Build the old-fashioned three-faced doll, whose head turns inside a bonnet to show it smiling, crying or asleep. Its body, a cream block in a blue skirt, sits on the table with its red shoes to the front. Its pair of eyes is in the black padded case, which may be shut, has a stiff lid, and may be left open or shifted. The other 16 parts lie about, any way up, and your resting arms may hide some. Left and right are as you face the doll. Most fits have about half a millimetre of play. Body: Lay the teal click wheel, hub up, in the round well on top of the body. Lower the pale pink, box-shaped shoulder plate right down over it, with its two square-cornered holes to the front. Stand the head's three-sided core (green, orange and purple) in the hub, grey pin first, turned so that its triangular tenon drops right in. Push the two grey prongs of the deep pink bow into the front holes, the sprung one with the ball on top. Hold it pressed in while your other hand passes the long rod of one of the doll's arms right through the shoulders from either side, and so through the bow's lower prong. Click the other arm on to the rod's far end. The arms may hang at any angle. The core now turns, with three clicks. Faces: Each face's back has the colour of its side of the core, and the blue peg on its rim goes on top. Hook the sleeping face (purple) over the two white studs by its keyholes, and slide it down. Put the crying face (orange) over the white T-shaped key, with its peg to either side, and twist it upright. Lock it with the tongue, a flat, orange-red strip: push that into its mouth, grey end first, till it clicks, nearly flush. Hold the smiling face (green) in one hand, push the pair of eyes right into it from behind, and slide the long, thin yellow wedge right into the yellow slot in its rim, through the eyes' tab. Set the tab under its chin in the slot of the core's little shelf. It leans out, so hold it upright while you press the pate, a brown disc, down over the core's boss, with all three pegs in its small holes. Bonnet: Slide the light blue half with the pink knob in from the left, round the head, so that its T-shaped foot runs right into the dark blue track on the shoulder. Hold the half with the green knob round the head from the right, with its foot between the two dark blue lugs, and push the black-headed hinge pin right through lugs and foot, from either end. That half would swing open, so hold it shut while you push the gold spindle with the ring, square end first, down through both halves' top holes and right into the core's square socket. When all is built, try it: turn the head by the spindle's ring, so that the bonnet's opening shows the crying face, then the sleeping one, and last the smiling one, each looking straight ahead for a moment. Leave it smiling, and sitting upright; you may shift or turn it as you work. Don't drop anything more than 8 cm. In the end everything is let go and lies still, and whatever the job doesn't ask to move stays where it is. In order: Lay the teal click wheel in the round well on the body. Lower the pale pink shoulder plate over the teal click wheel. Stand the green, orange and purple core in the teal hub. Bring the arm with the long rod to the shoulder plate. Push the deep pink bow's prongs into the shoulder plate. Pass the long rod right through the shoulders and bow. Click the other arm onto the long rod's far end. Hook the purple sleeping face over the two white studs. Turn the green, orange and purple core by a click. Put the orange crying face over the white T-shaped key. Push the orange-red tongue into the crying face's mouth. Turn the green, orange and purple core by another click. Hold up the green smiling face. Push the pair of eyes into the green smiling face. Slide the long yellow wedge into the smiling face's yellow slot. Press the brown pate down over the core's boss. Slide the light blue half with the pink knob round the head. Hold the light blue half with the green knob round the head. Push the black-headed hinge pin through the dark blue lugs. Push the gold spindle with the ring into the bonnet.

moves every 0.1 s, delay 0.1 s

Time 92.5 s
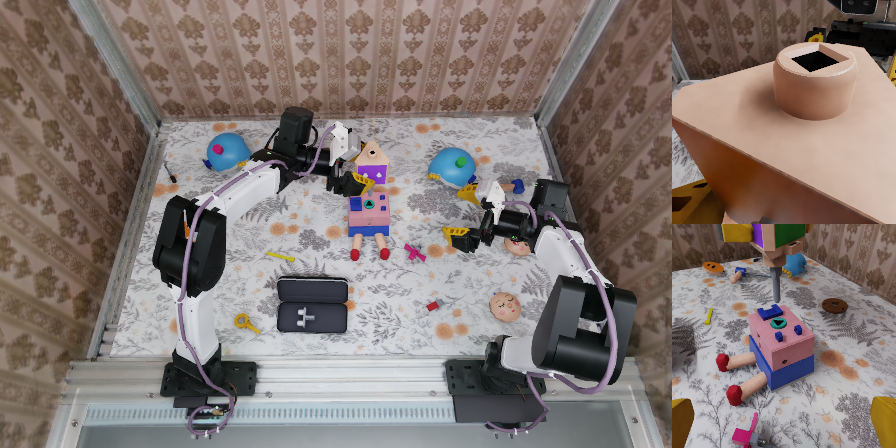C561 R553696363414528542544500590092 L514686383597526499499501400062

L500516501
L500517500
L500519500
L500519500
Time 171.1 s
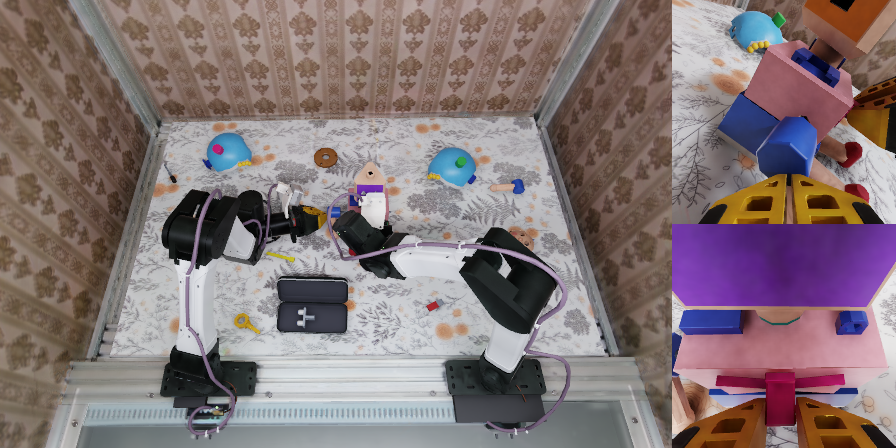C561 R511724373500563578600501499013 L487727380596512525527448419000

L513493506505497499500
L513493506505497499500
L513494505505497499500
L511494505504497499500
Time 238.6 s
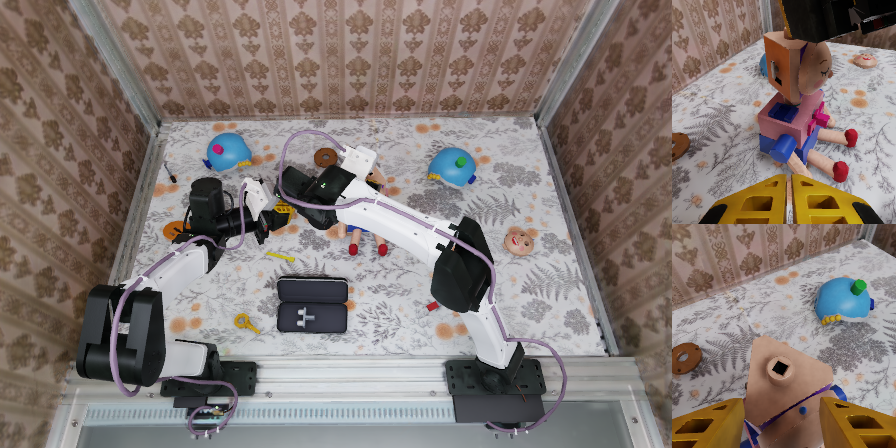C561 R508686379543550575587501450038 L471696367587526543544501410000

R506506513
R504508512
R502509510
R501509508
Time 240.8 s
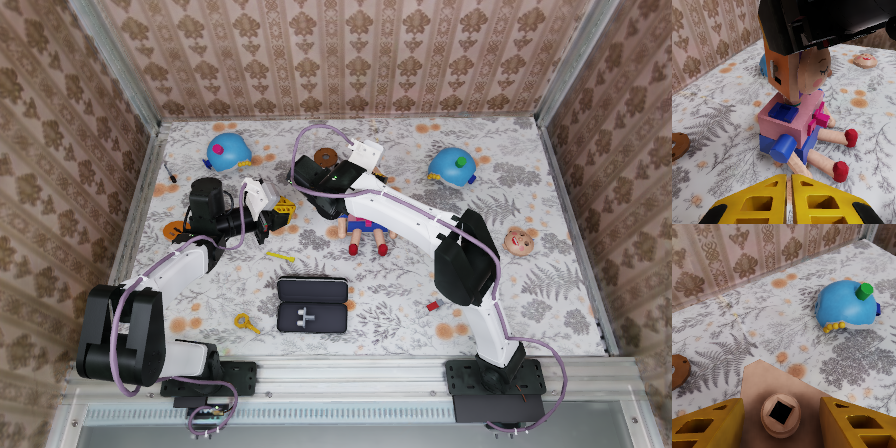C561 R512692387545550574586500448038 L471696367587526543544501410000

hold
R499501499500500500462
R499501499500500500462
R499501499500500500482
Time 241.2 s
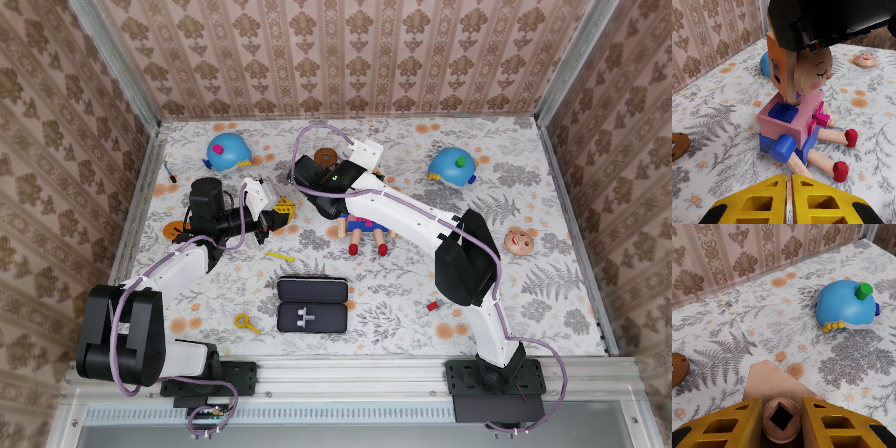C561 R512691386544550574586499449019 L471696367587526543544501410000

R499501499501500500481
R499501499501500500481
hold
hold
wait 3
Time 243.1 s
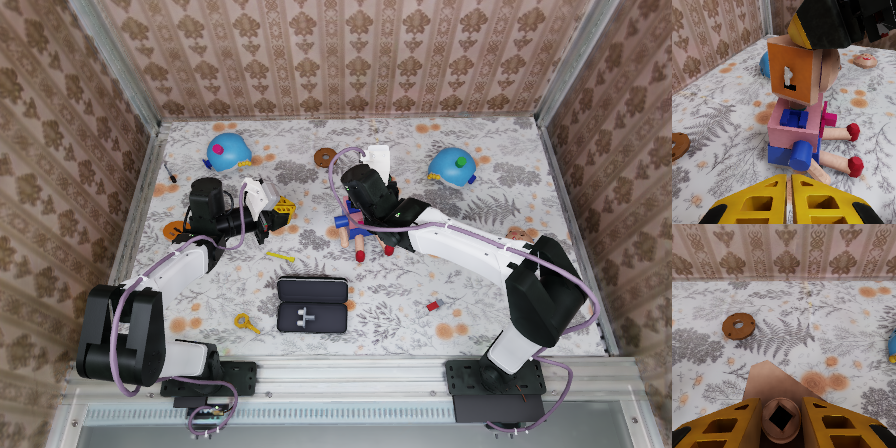C561 R510691384492550586600502508020 L471696367587526543544501410000

R501501508501474498490
R500501508501473498490
R499501509502473498490
R499501508502473498490
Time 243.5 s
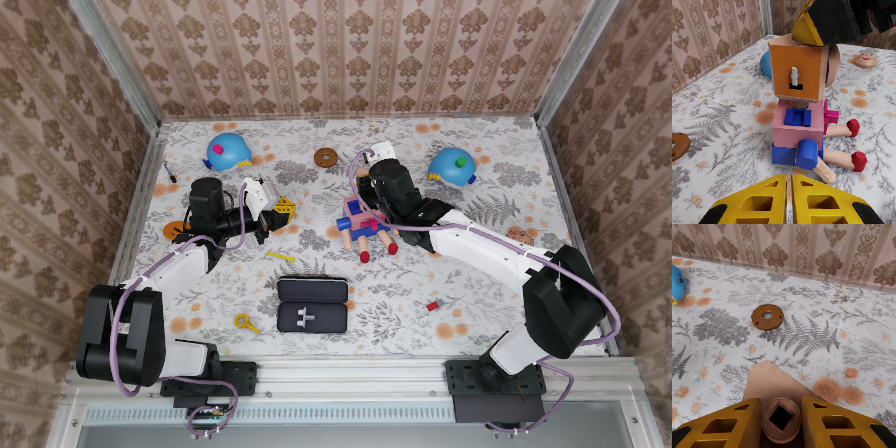C561 R510691384470551581594502534020 L471696367587526543544501410000

R499501507502473498490
R500501506503473498490
R500502505503473499490
R500502505503473499490
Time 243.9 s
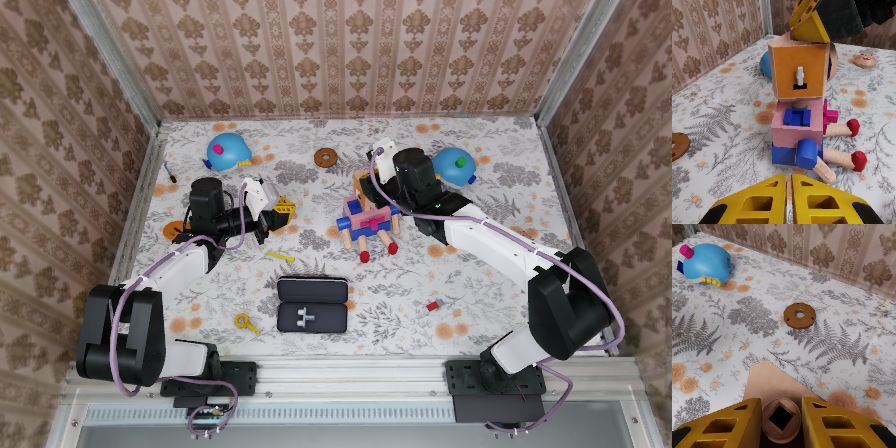C561 R510691384448551569581503559020 L471696367587526543544501410000

R500502506503474498490
R499502506503474498490
R499501508502474498490
R500502508502474498490
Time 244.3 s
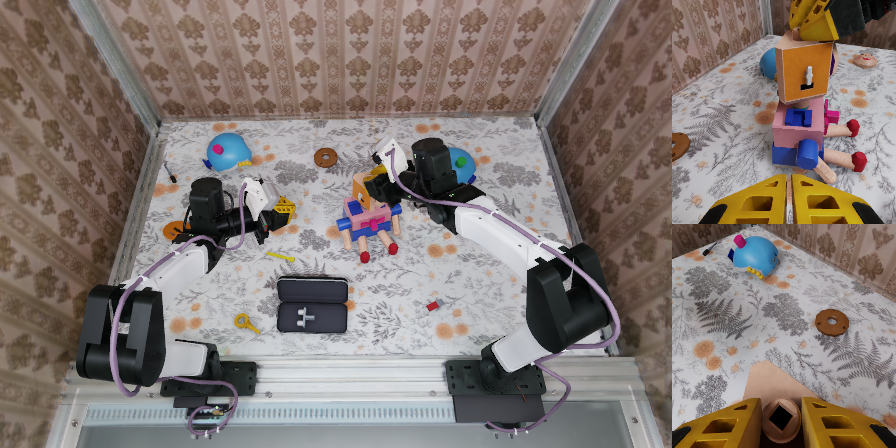C561 R510691383431550553562503579020 L471696367587526543544501410000

R500502507502474498490
R500502506503474498490
R501502506503474498490
R501503506503474498490
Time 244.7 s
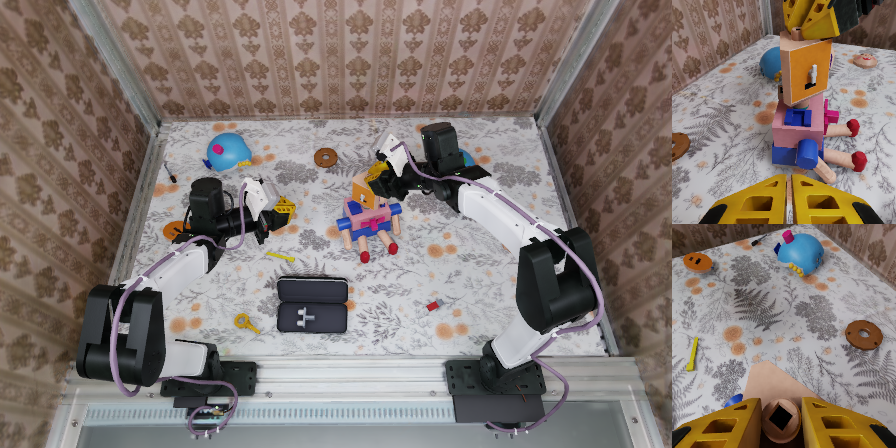C561 R509691383420550535542503591020 L471696367587526543544501410000

R502503506503474498490
R502503505504474498490
R503503505504482499490
R503503504504489499490
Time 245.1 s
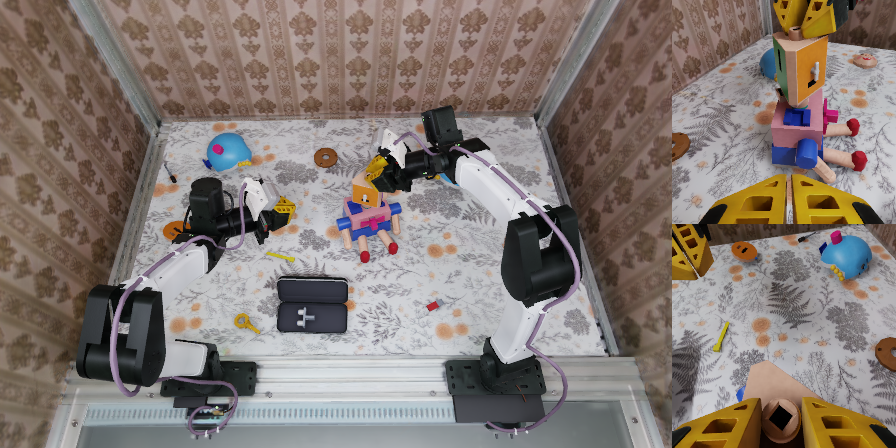C561 R509691383414550510514504599020 L471696367587526543544501410000

R503503505505495499490
R503503508503498499490
R503503510
R502502510503500499490
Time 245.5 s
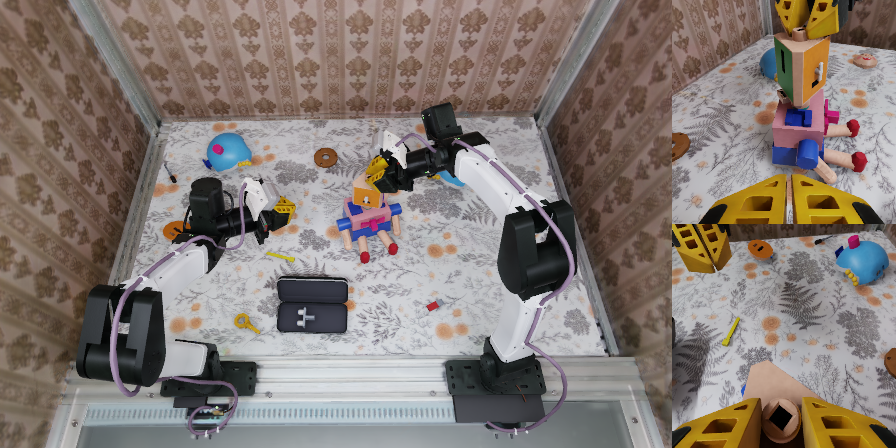C561 R509691382413549505507502600020 L471696367587526543544501410000

R502503509
R502503509502501498490
R502502509502501498490
R502503508503501498490
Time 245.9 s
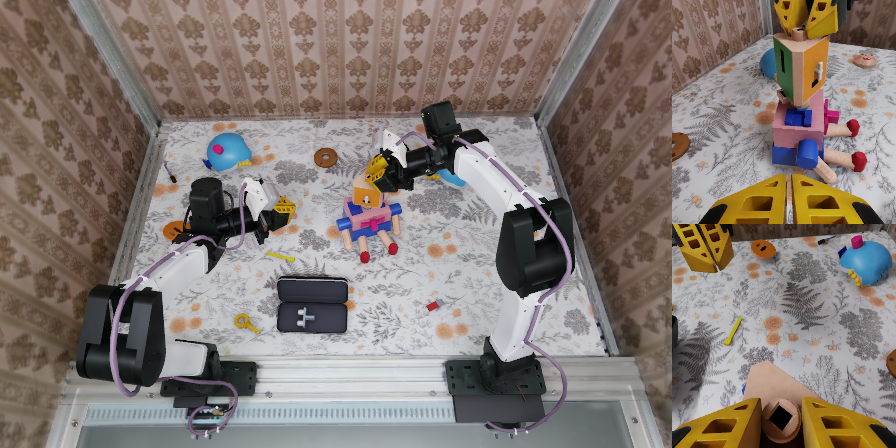C561 R509691382413549503506503600020 L471696367587526543544501410000

R503503507503502499490
R503503506503502499490
R502502506503501499490
R502502505503501499490
R502502505503501499490
R502502505503501499490
R502502505503501499490
R502502505503501499490
R502502505503501499490
R502502505503501499490
R502502505503501499490
R502502505503501499490
R501501503502501500490 L509512502499502501500
R501501501501500500490 L518524503498504502500
R500501499 L525535506498505503500
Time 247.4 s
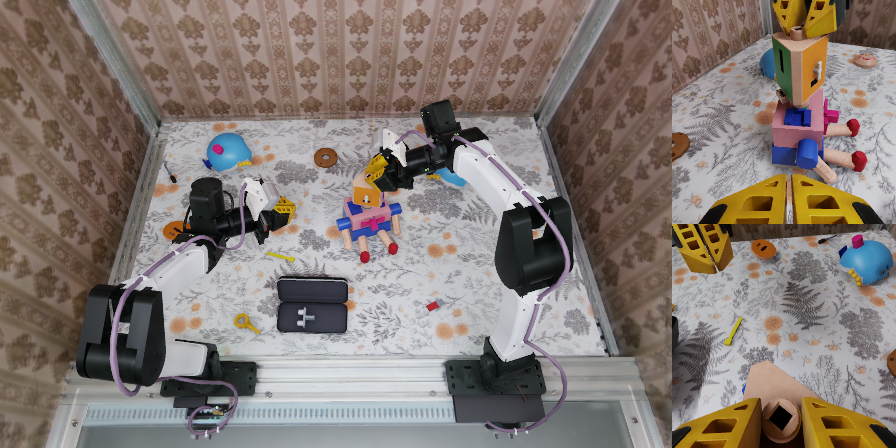C561 R509691382413549503505504600020 L471697367587527542543500410000

R500500499500500500490 L521529505499504503500
L520527508502503504500
L521526510504503504500
L524531511503504504500
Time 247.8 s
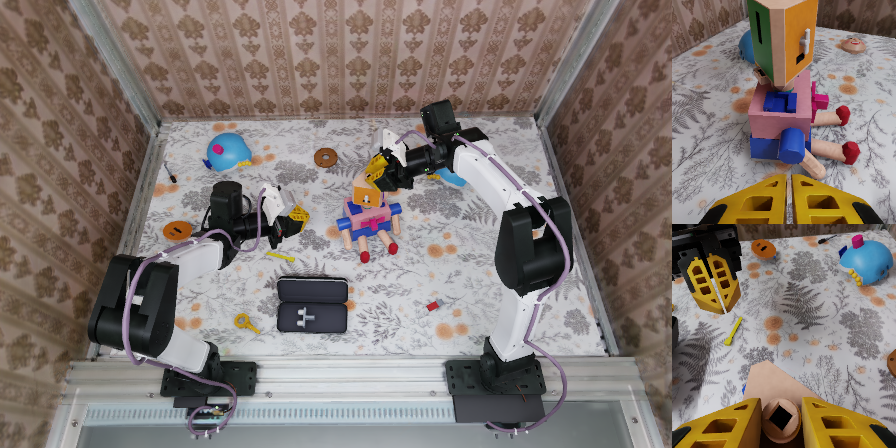C561 R509691382413549503505504600020 L478707367589531534537496407000

L519523511504503504500
L517514514507502503540
L516508515508502502540
L516511513507502502535
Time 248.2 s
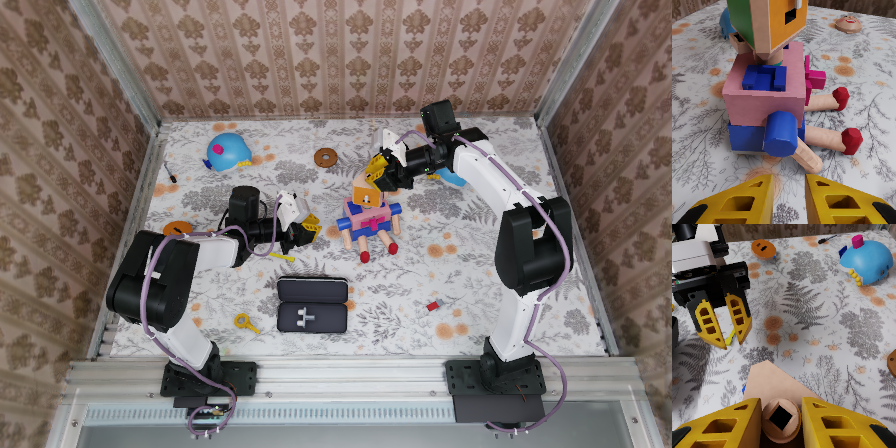C561 R509691382413549503505504600020 L484717368589535529534494406026

L514512511505502502511
L512510510505502502506
L510507511506501502500
L510506510506501502500
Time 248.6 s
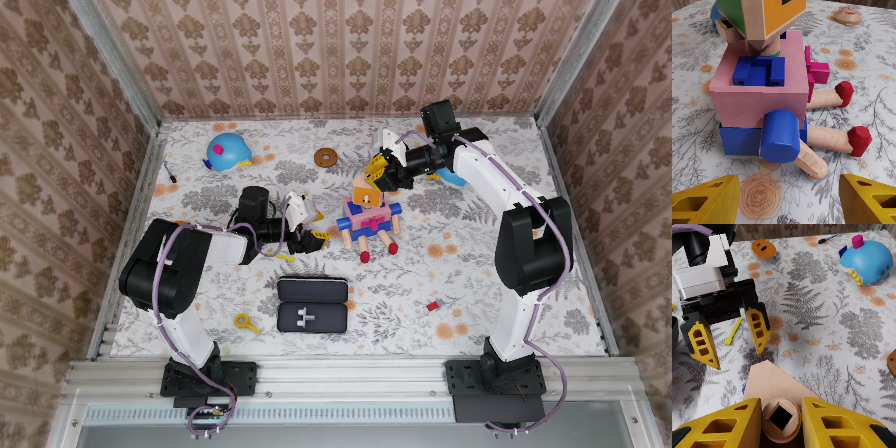C561 R509691382413549503505504600020 L487721369589536527531494405049

L509506508505501502500
L510507508505501501500
L509507508505501501500
L508505508504501501500
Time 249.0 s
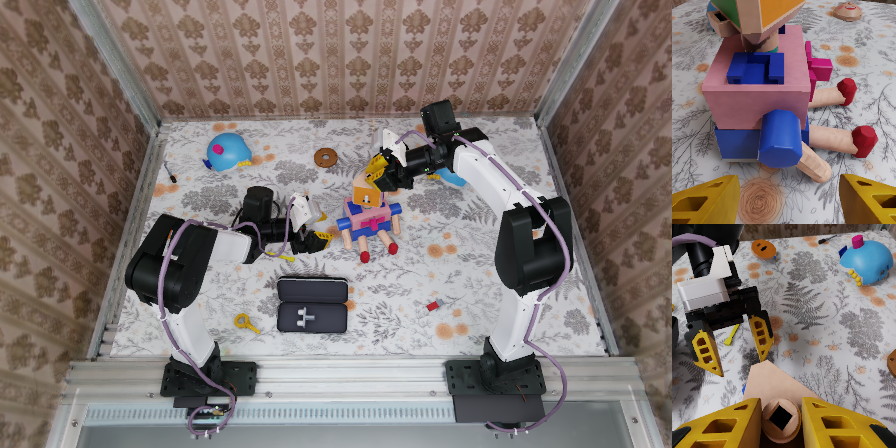C561 R509691382413549503505504600020 L488722369589537526530495405049

L506502508505500501500
L505500508505500501500
L504501506504500501500
L504501506504500501500
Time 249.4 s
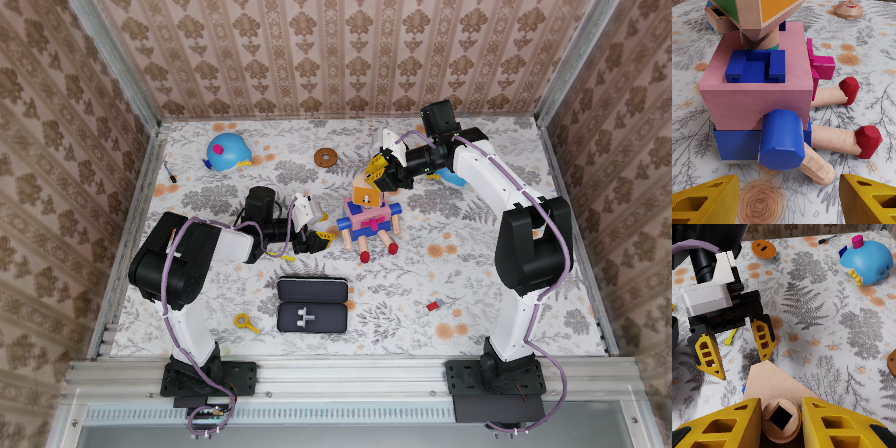C561 R509691382413549503505504600020 L489724370589537526530496405049

L505501506504500501500
L504501505504500501500
L502501503
L500500502
hold
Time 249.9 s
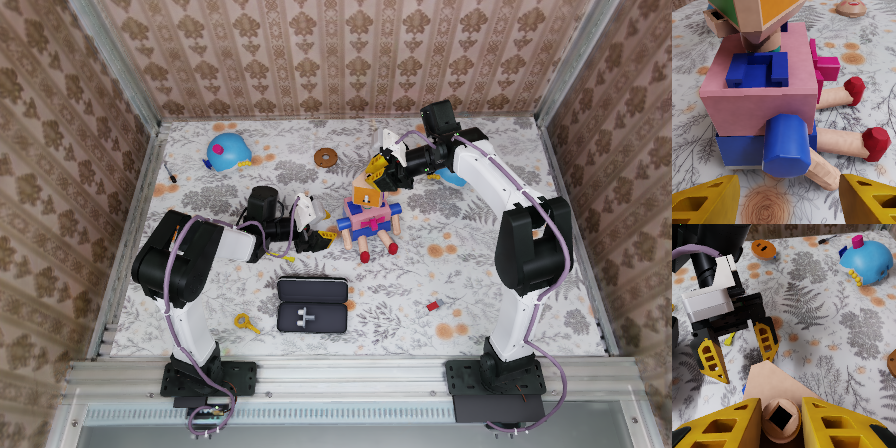C561 R509691382413549503505504600020 L490724371589537527530499405049

hold
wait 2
L504502501
L508504503
L511505503
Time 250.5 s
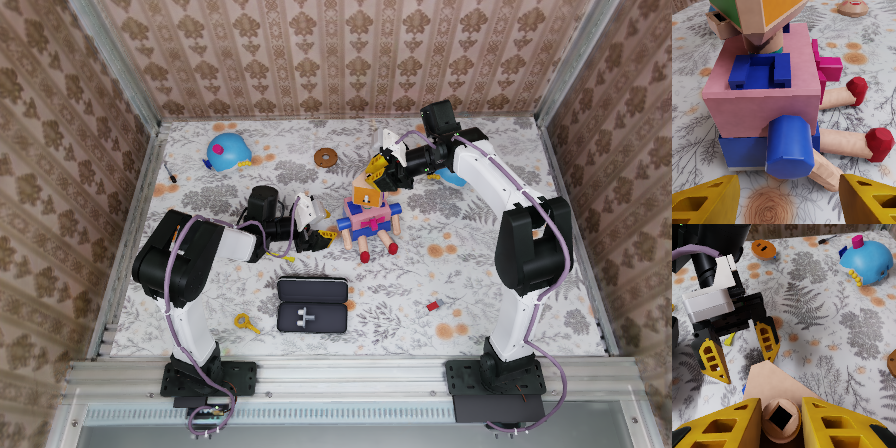C561 R509691382413549503505504600020 L491724372589537528530500405049

L512504503
L508502503
L507501504
L506501503
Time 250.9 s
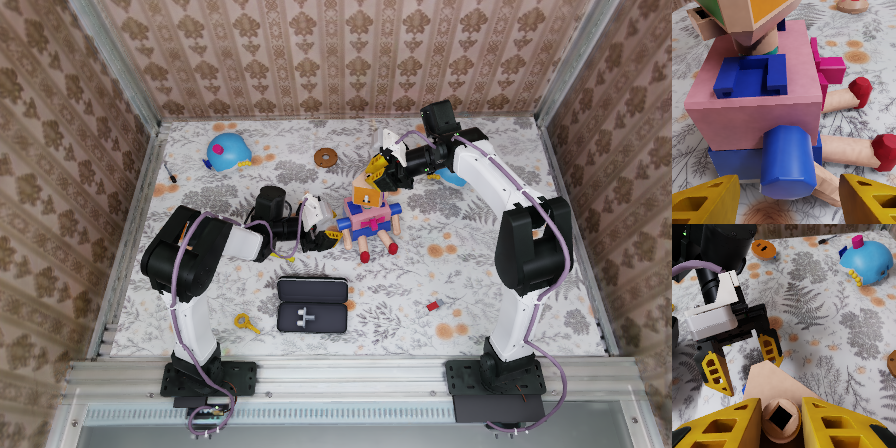C561 R509691382413549503505504600020 L494726372589537527529502404049

L507502502497499499500
L508502502497499499500
L508503503497499499500
L508503503497498499500
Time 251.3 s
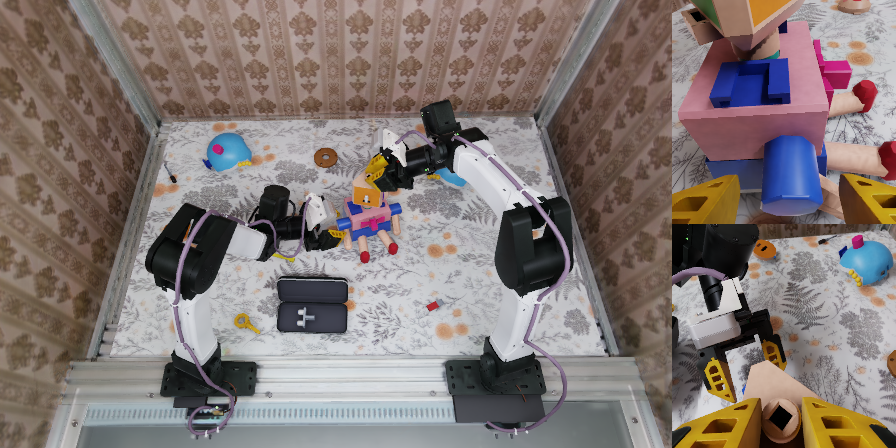C561 R509691382413549503505504600020 L496726373589537527528502404050

L505502501497498499500
L503500500497498499500
hold
hold
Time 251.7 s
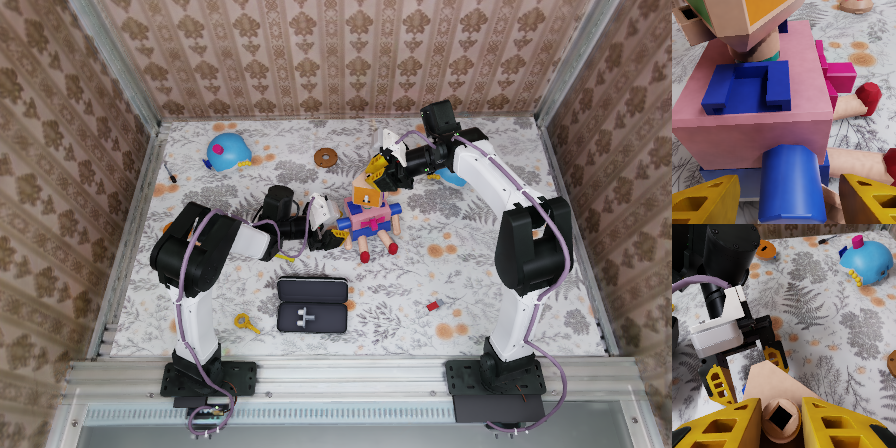C561 R509691382413549503505504600020 L498727374589537527529502404050

hold
hold
L500497500498500499490
L500495500499500499490
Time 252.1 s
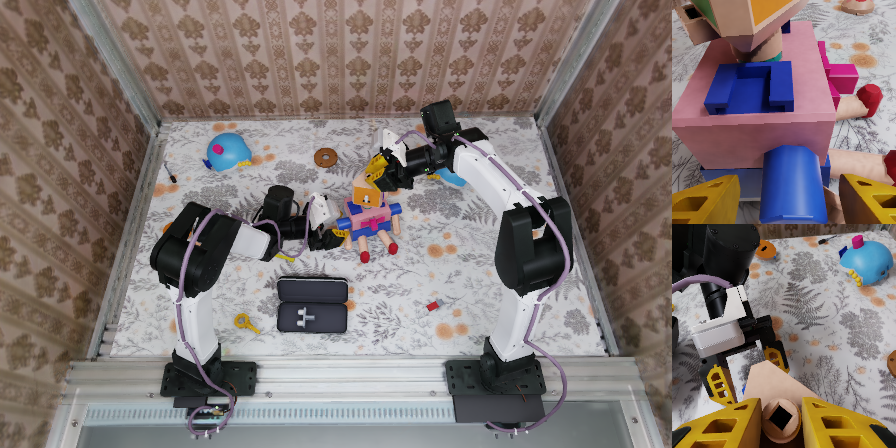C561 R509691382413549503505504600020 L498727374589537528530500404047

L500495500499500500494
L500495499
L500495499
L499496499
L499496499
L499496499
L499497499
L499496498
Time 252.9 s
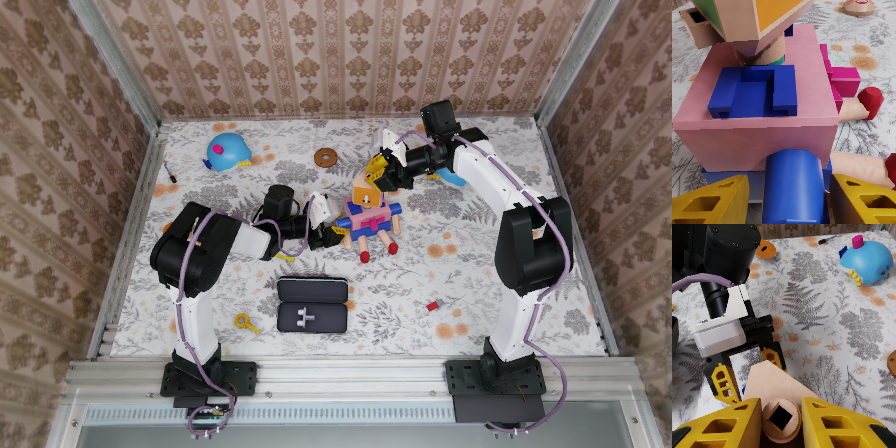C561 R509691382413549503505504600020 L498727374589537528530500405040

L499496499
L500496499
L500498500
hold
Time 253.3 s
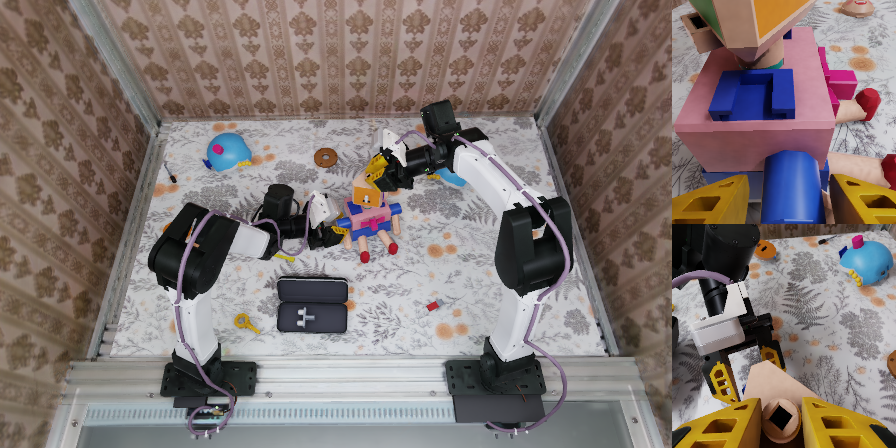C561 R509691382413549503505504600020 L498726374589538527530499405040

hold
L500499500501500499460
L500499500501500499460
L500501500501500500471
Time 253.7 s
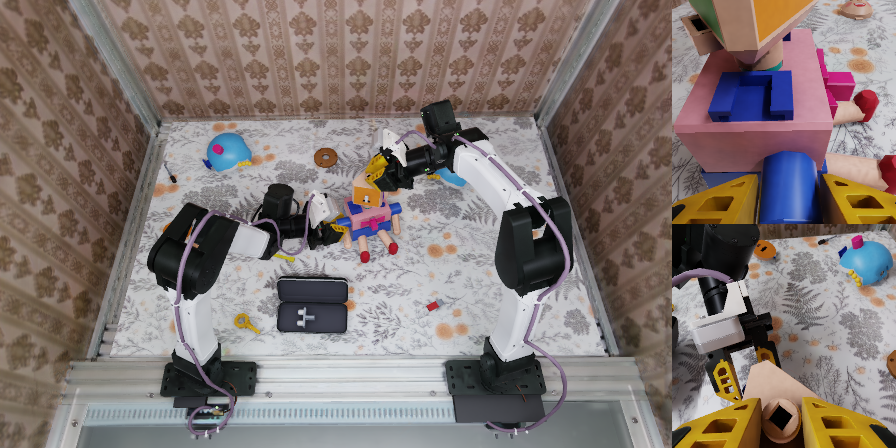C561 R509691383413549503505503600020 L498726374589537527530498405030

L500502500502500500471
L500501500502500500471
hold
hold
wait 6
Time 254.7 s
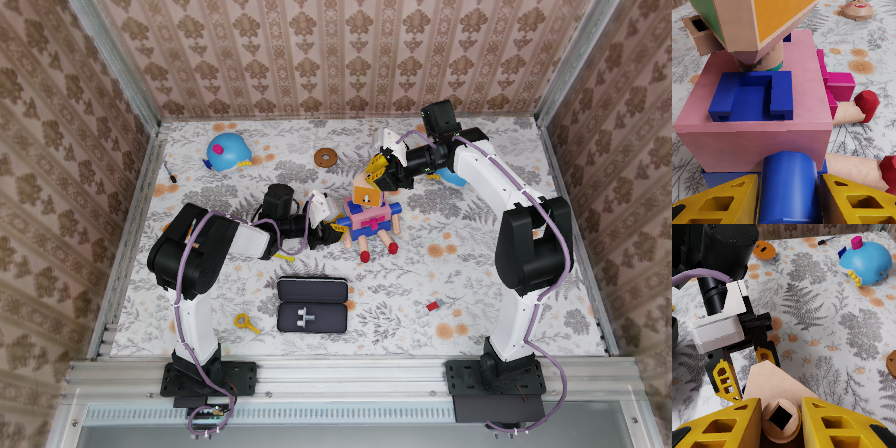C561 R509691383413549503505504600020 L498726374589537527530498405029

R501501501500497499490 L498501504501504500490
R503501502501495499490 L497501507501507501490
R503501504502492499490 L497501510501511501490
R504501504502490499490 L498501511501514501490
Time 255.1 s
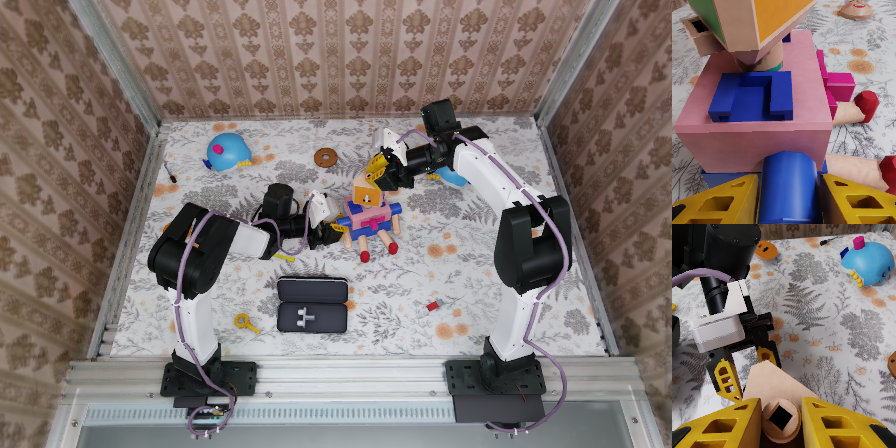C561 R509691383413549501503504600020 L498726374589537526528499404029

R506501505503490499490 L499500511501515501490
R507500505503490499490 L500500511501514501490
R507500503503493499490 L501500511501514501490
R507500502502495499490 L501500511501515500490
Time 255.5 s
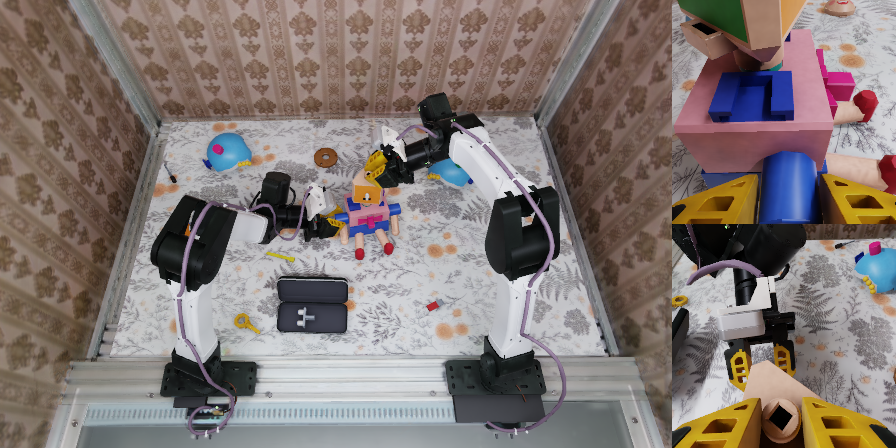C561 R509691384413548493494503600020 L497726377592537516517498402029

R507500501502498499490 L501500508501511500490
R506500501 L501499507502511500490
R505500500 L501499507502511500490
R504500500 L501500506501511500490
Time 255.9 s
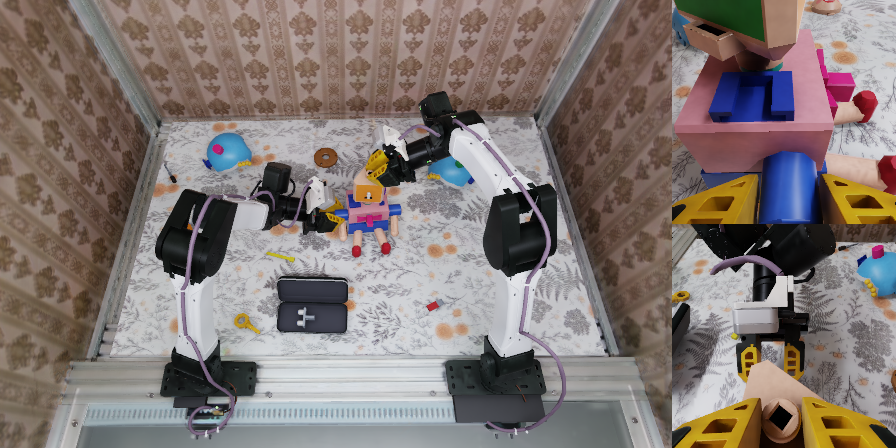C561 R510691384413548492491501600020 L497726380592537508509499400029

R504500500 L501500506501511500490
R503500499 L500499507501512500490
R502500499 L500500505500510500490
R501500498 L499500502500507500490
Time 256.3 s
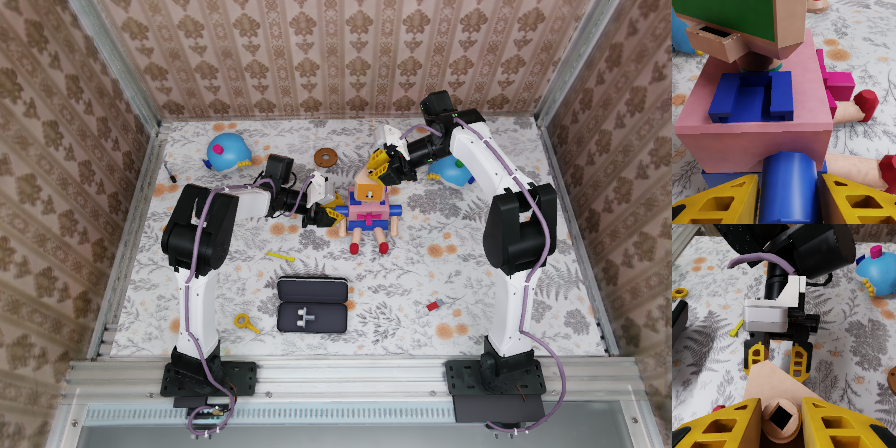C561 R510691385413548493491499600020 L497726382593538499499500400029

R500500497 L499500499499504500490
R500500497 L499500499499504499490
R500500497 L499500499499504499490
R500500497 L498500499498503499490
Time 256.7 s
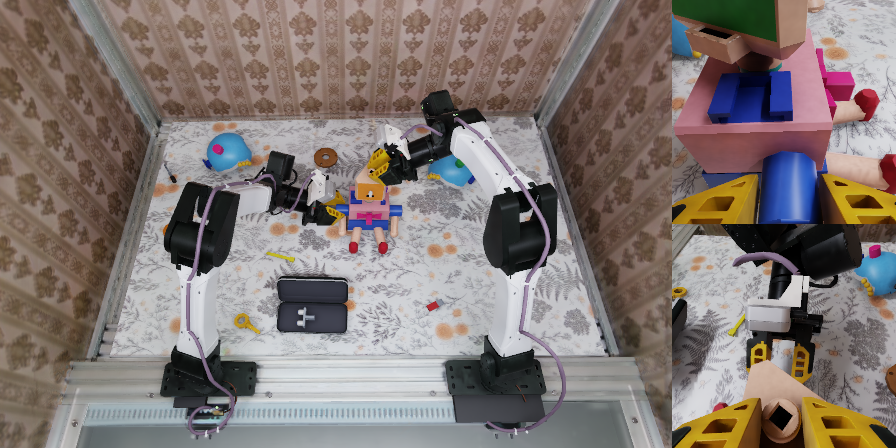C561 R511691385413548493491499600020 L497726383593538498497501400029

R500500497 L499500497498503499490
R500500497 L499500496498502499490
R500500497 L500500496498502499490
R499500497 L500500495498502499490
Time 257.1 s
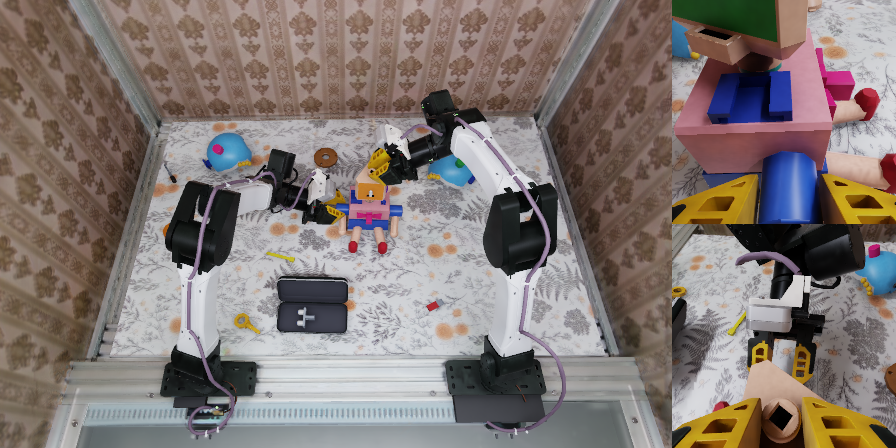C561 R511691386413549493491499600020 L498726384592538496495502400029

R499500497 L499500496
R500500497 L499500495
R500500497 L499500495
R499500497 L500500495
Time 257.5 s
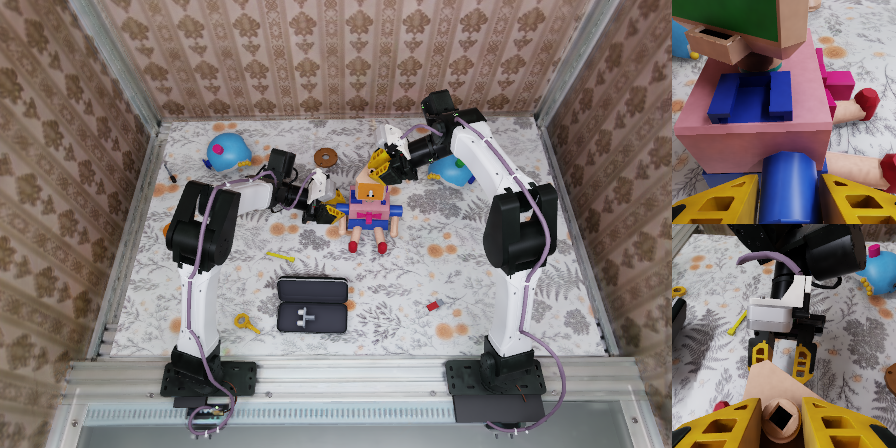C561 R511691386413549493491499600020 L498726384592538496495502400029

R500500498 L500500497
R500500499500500500490 L500500499500500500490
R500500499500500500523 L500500500500500499527
R500500499500500500523 L500500500500500500527
R500500499499500500520 L500501499498500500524
R498499498 L499503501495497502500
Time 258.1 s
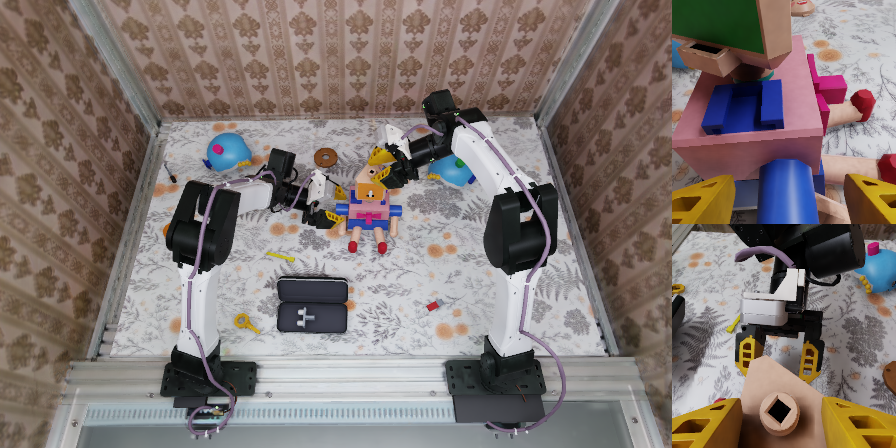C561 R511691386413549493491498600041 L498725383593536494491507401055

R498499498 L499504502494496503500
R498499499 L499505503493495503500
R498499499 L499505503493495503500
R498499499 L498505503493495503500
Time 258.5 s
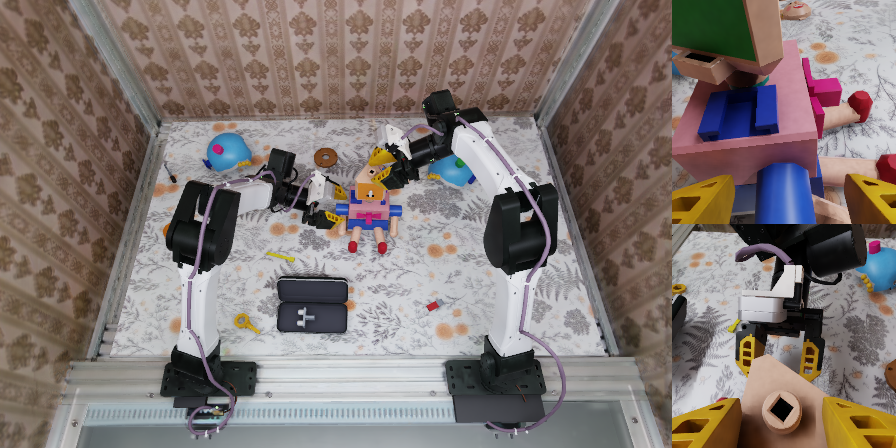C561 R512692386413550493491499600041 L498724383593535493490508401055

R503496500 L492503503494495503500
R509492500 L486500503495496503500
R516485501 L475495503497497503500
R521478503 L468489503498498502500
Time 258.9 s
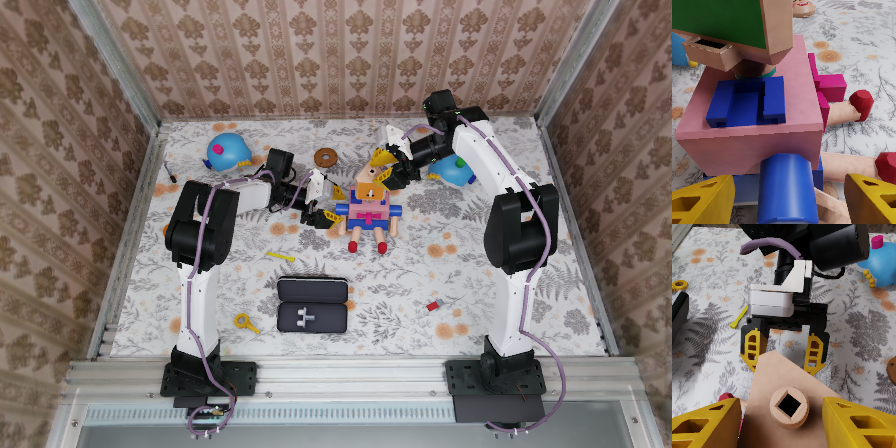C561 R512692385414551493491500600041 L497725383593536494492504400055

R525473501502502506500 L463484502500497503500
R527471497502503509500 L461479500501497504500
R529481489503508512500 L463480495500494507500
R530484483505512514500 L464479494499491510500
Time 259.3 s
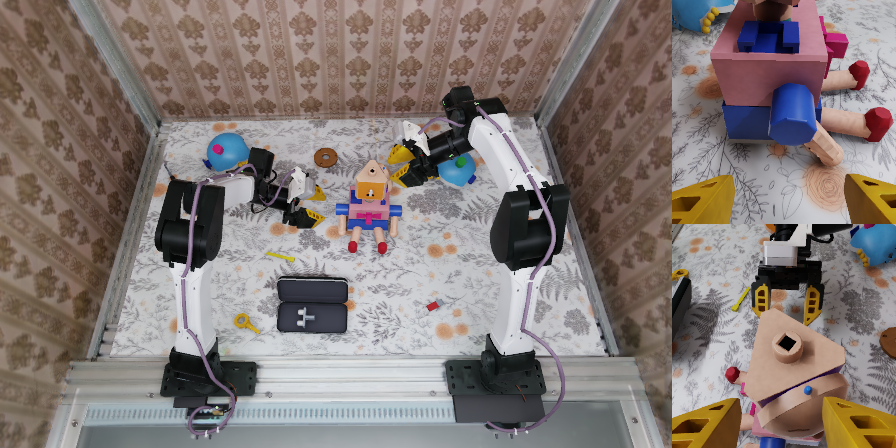C561 R524691385417555494496504600041 L484727385592540497499495400055

R522479484509512516500 L471481493500491510500
R519471494516513518500 L470489490497490512500
R520473498518514519500 L468496490495488513500
R519476499516513518500 L470498490494488512500
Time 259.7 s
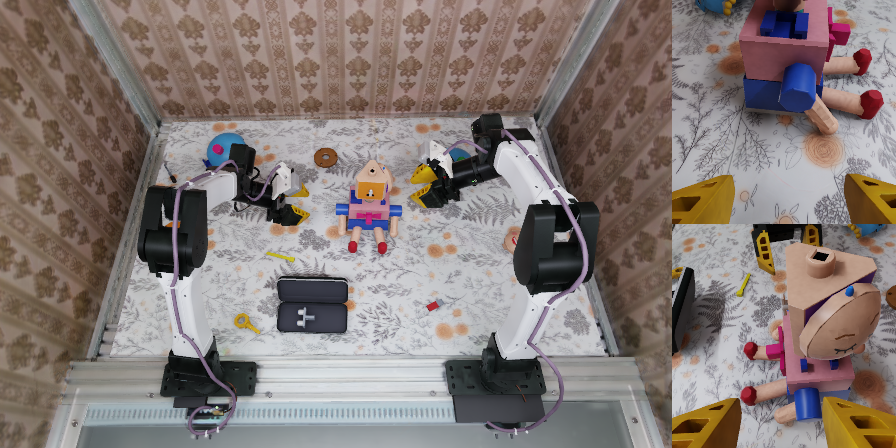C561 R535697376415553505511509599041 L474723384588548505509495401055

R522476500517513518500 L468496491494486513500
R522475500518513518500 L467495492494485513500
R520475498517511517500 L470495492494486512500
R522475497518512516500 L467496492494485512500
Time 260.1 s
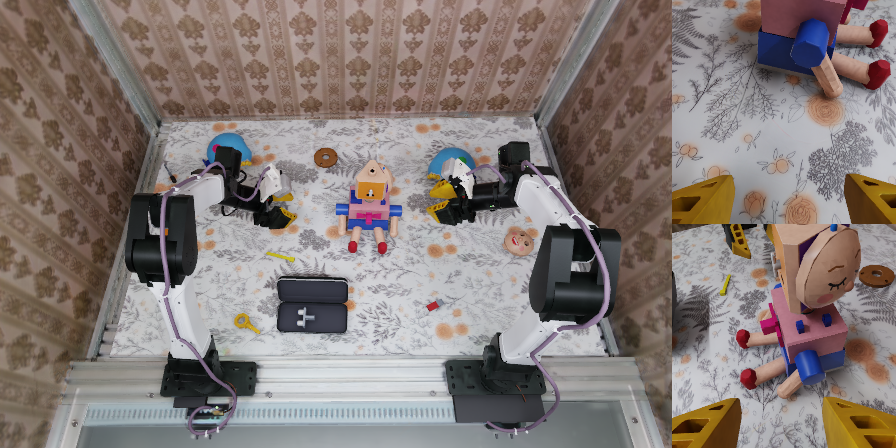C561 R545702371415548521529510595041 L465723383580558513522491403055

R524475496519512516500 L466497491493485512500
R522476494518510515500 L469497490493486511500
R512470501518505512500 L465496490493483512500
R501465507518499509500 L461497489492481514500
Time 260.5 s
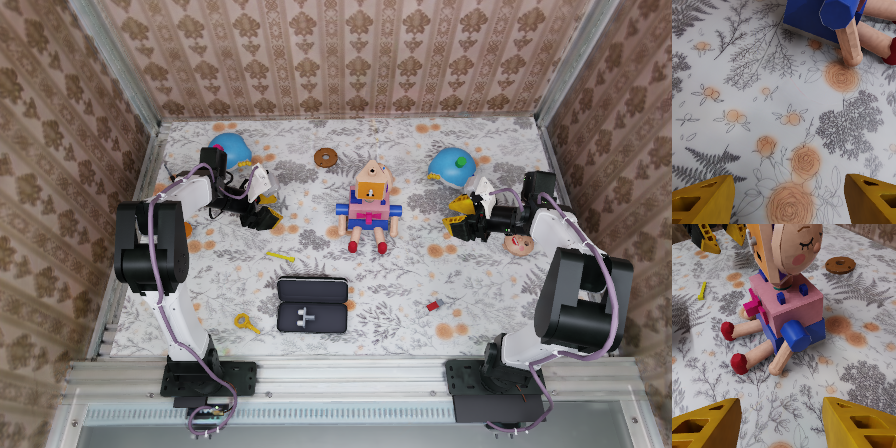C561 R554705367417541538546510588041 L455724382572567519536488408055

R495464507517496508500 L455497488492479515500
R494466505515495508500 L453497489492477516500
R494467503514495507500 L452499488491477516500
R494468502514495507500 L453500487491476516500
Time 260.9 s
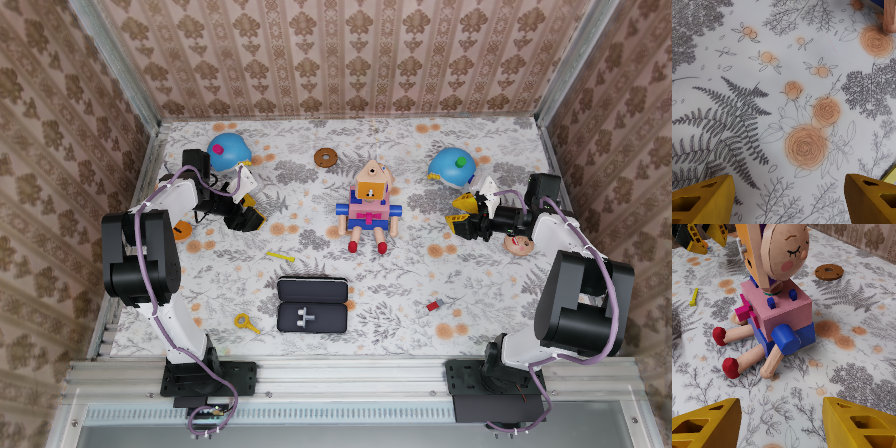C561 R555704368417539541547508588041 L443724381558577527555487418055

R494471502513495506500 L452500487491476516500
R495477502511495505500 L452499486492476516500
R497485502508496504500 L452498487492475516500
R498491502505497503500 L451498487493475516500
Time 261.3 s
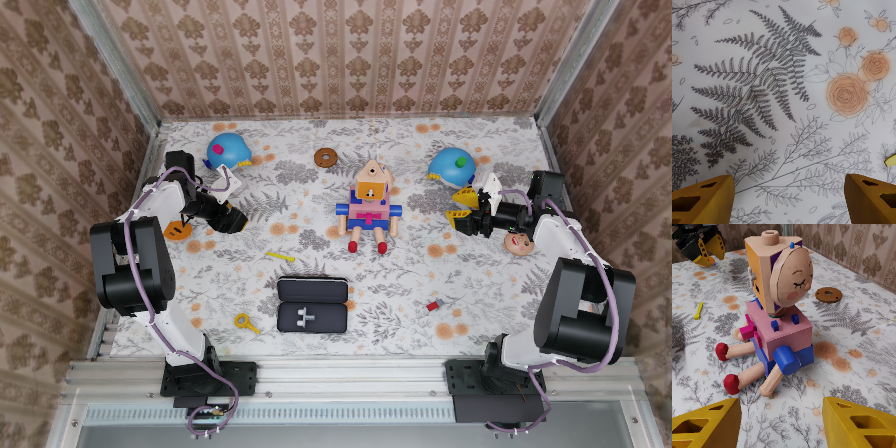C561 R554699369415532542545503589041 L429725379541586531574489433055

R499494502503499502500 L451498487493475516536
R500498502 L450498486493474516536
L450496486494474516519
L450495487495474516500
